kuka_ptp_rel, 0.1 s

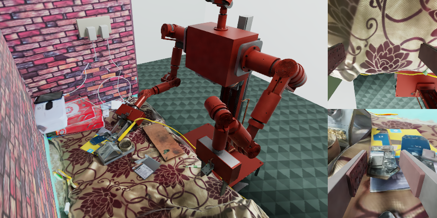R joints 105 -96 -92 -74 30 28 -39, 543 -156 35, 86 33 -39, 36 -93 0, 40. L joints -122 -87 104 -111 -14 141 -21, 392 411 121, -1 2 -100, -1 -100 -2, 94. Camera 819 717 793, -46 -68 -56, -83 56 0

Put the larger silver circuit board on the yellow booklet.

R: GRIP(27.9)
